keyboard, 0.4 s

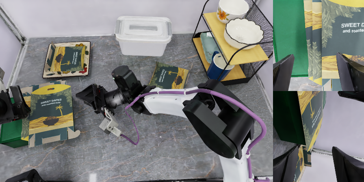R -188 577 286, -94 27 -23, -26 -96 -5, 56. L -395 550 233, -15 78 61, 97 1 24, 66. Camera 707, 0 87 49, 100 1 0

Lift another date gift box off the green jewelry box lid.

L> f15 w7 x41
